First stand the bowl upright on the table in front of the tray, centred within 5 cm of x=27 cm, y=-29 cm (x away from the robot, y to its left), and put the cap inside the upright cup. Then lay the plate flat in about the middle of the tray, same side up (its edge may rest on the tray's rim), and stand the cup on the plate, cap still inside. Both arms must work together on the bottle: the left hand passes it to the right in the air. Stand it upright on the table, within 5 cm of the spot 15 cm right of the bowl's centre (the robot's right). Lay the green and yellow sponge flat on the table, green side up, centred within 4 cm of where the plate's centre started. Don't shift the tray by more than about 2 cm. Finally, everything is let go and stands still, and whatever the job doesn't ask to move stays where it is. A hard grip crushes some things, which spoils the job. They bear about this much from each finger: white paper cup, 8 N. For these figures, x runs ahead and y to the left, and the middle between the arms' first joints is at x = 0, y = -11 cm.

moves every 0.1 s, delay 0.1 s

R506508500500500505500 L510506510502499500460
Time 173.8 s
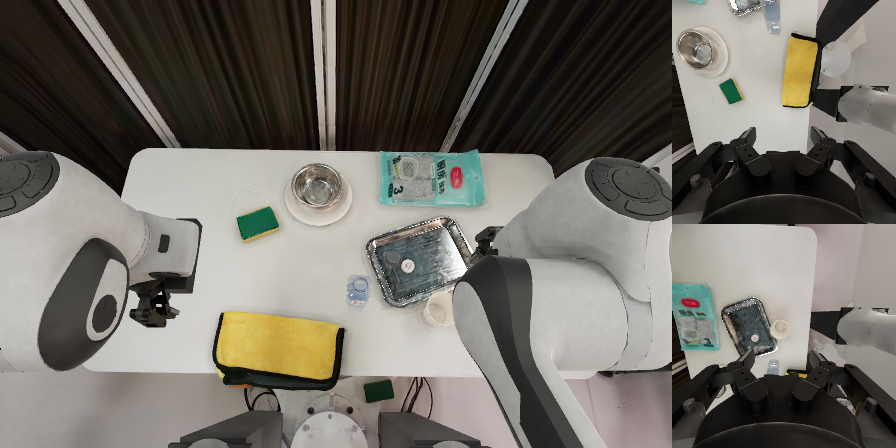C567 R559651284500600497501497400085e560564167 L437648285500600500500500400085e436565167

R512515501500499509500 L520512519504499500460
R511515501500499509500 L520513518503499500462
R512521501499499512500 L527520522503498500478
R512524502499499513500 L531524526503498500493
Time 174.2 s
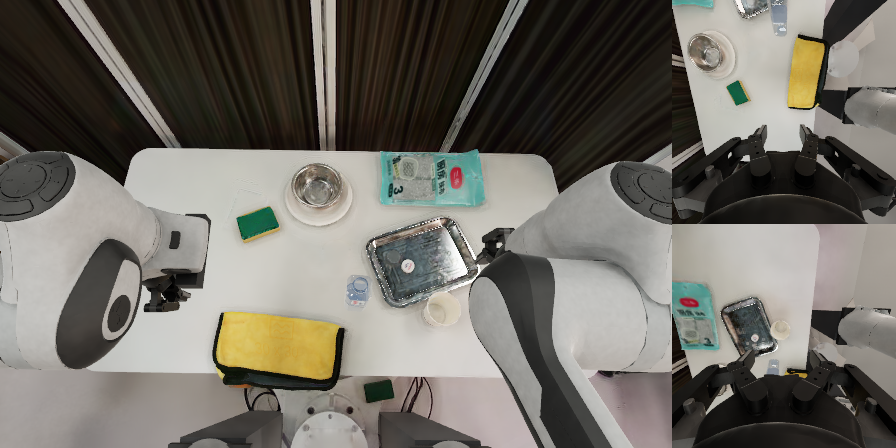C567 R563652284495600498502498400085e561564168 L440648289499600504500504400048e436564168

R513527502499499515500 L535527531504497499500
R510523502499500512500 L529523524502498499500
R511523502499500512500 L529524524502498499500
R511524503499499512500 L530523526503498499500
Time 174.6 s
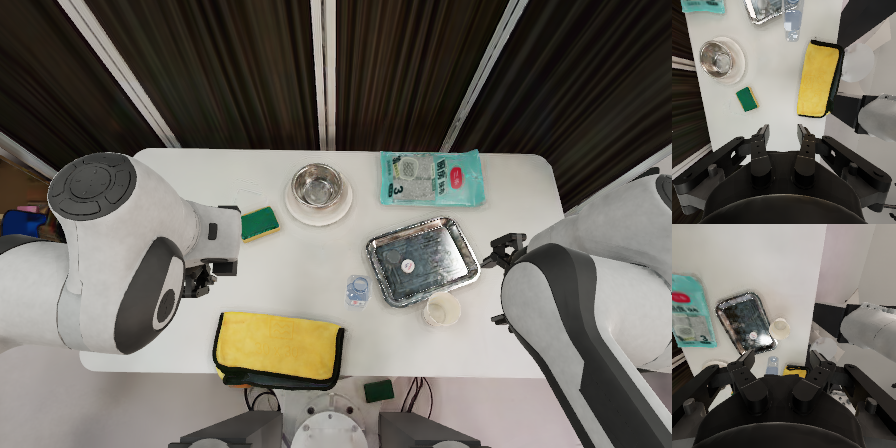C567 R567657284483599497502497400085e564563170 L448653296498600509501509400045e437562174

R513526503499499514500 L535523531504497499500
R511522503499499511500 L529520525502497498500
R512523503499500512500 L531521526502498498500
R512523504499500513500 L532521529503498498500
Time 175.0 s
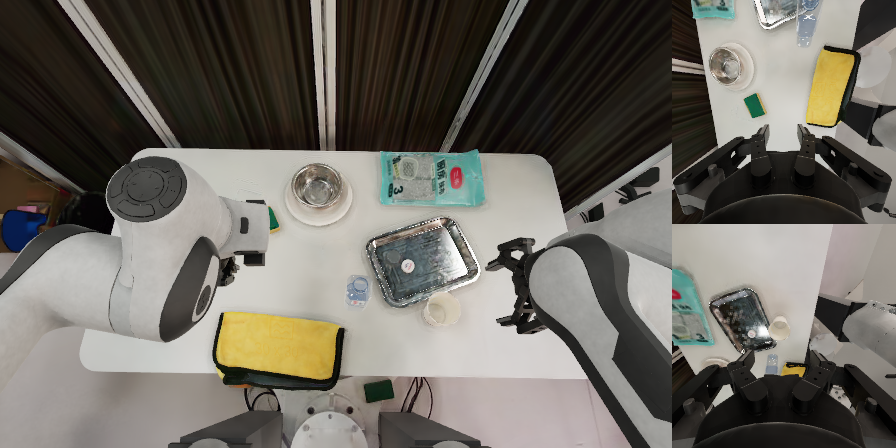C567 R570663284473596496504497400085e566561175 L456658303497599514503515401045e438559182

R514525504499499514500 L536523533504497498500
R512520505499499511500 L530520527502497499500
R513520506499499511500 L530521528502498499500
R512520508499499512500 L529522531503498500500
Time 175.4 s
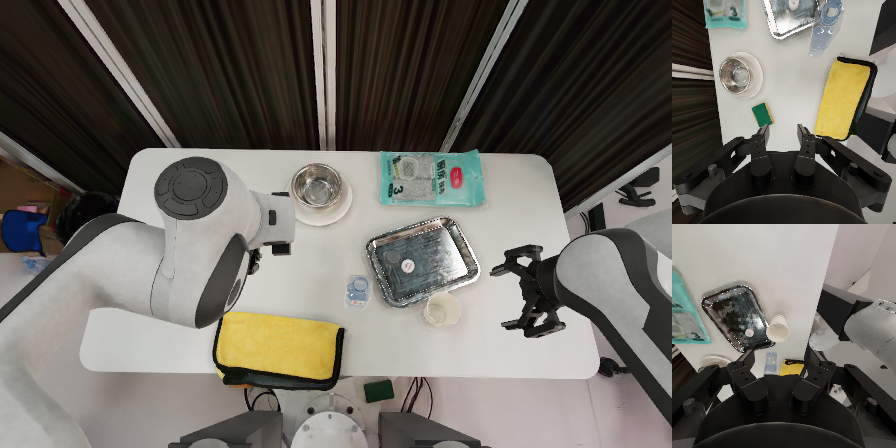C567 R574668283462592496504497400085e568559181 L465663309498598519505519402045e440557191

R514523508499499513500 L531523535505498501500
R511519507499499511500 L524520528503498501500
R511520506498499511500 L525522530503498501500
R510520506498499512500 L524523533504498501500
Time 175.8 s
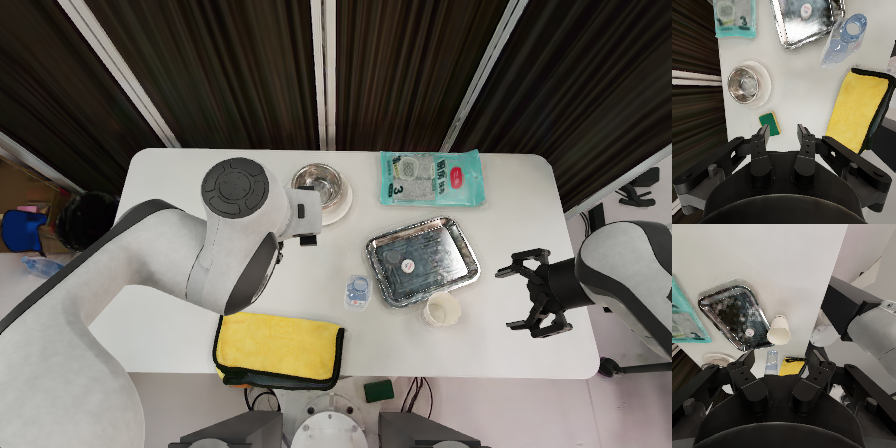C567 R578673283452588497504499400085e570558189 L473667316498597524506524403045e442557201

R511522506498498514500 L527524537505497501500
R510518506498498511500 L522521530503498500500
R510521506498498511500 L523525531503498499500
R508522506498498512500 L522528533504498499500
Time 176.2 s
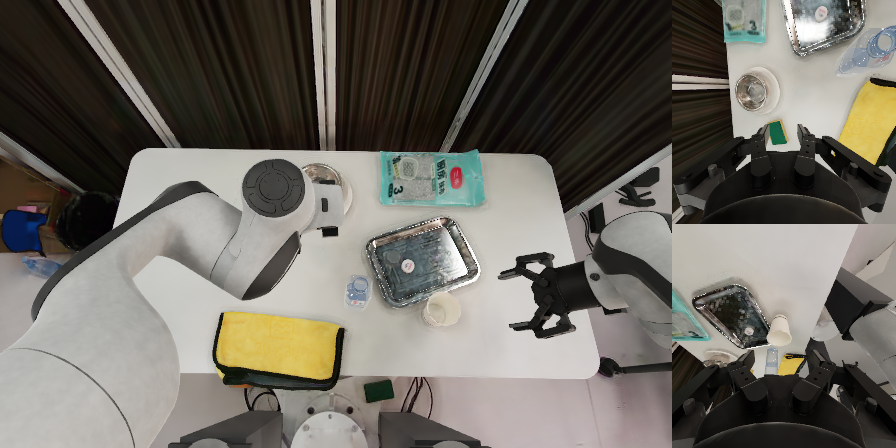C567 R582678284442582496505499400085e572557199 L481672324496596529507529404045e443557211

R507524505498498513500 L524531536505497500500
R507520504498498510500 L521527529503498499500
R506522504498498510500 L520532530503498498500
R503523505498498512500 L518535532505499498500
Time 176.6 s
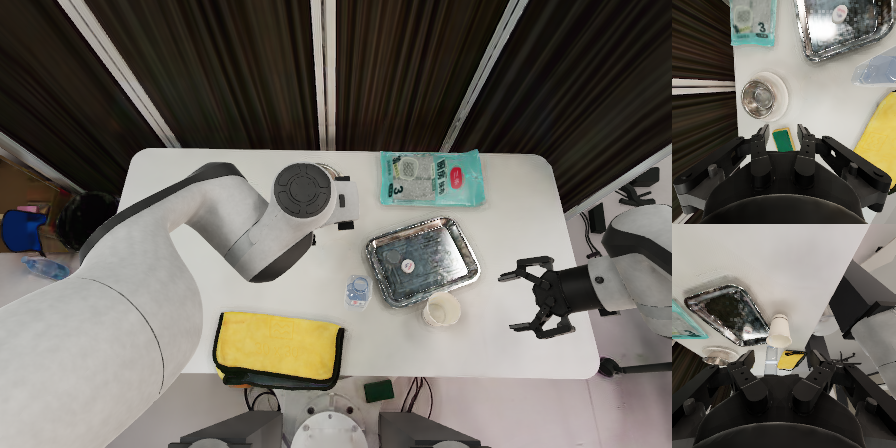C567 R583683284434575495506499400085e573558212 L486678331495594533508534406045e444559223

R502525505499499514500 L517540534506498499500
R504522504499499510500 L513534527504498498500
R504524502498499510500 L511538526503498498500
R502523502499499511500 L509538525504499499500
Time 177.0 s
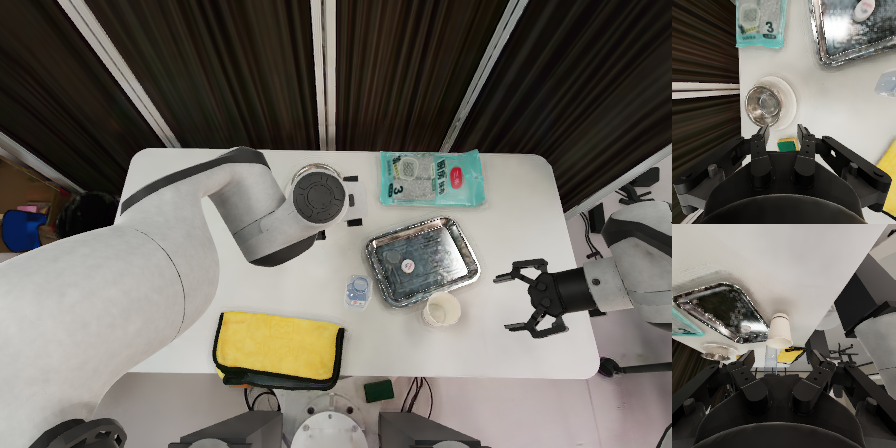C567 R583689284426567494508499400085e573561225 L490687338494592539510539409045e444563236

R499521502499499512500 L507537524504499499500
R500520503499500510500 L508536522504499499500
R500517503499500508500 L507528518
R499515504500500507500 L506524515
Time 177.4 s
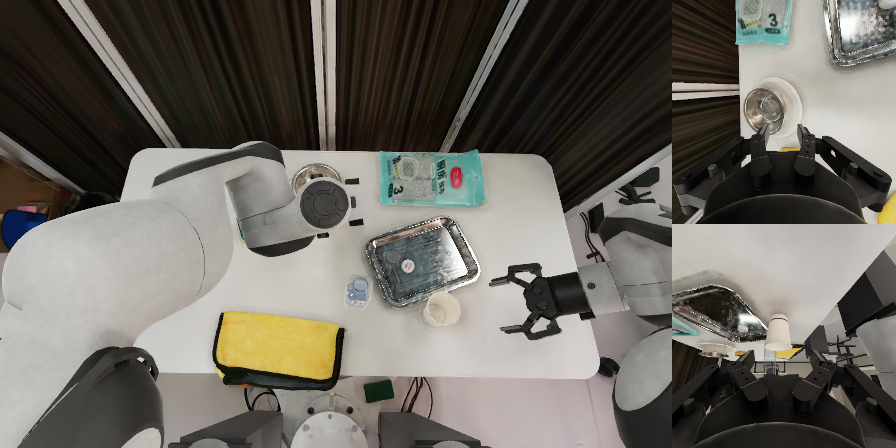C567 R583694284420560493508499400085e574565236 L491695343494590542511543410045e445568245

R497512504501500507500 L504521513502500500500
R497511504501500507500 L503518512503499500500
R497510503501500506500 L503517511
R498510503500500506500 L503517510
